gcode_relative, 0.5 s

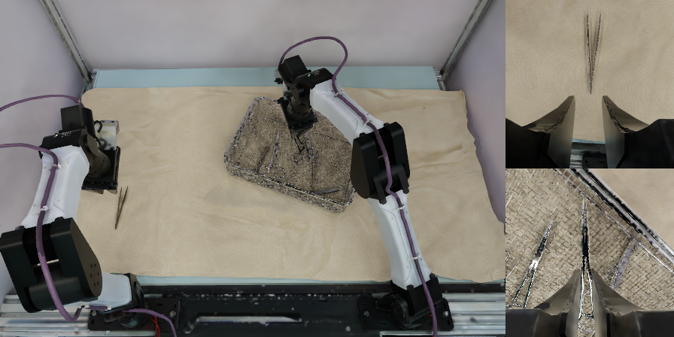R 478 -80 43, 33 11 -94, 32 -95 0, 10. L 267 381 113, 33 8 -94, 1 -100 -8, 25. Camera -174 27 934, 52 1 -86, 0 -100 -1

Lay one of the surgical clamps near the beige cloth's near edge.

T1 G91 G1 X-6.0 Y-2.2 Z23.5 A-0.2 B0.5 C0.3 S0.0
T2 G91 G1 X0.0 Y0.0 Z0.0 A0.0 B0.0 C0.0 S26.1
